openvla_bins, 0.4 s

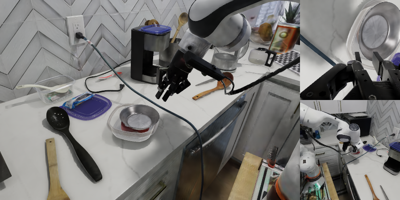R 42 -13 679, -49 81 33, -81 -29 -51, 25. Camera 468, 6 -85 -53

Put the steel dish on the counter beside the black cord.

136 129 126 128 122 128 73
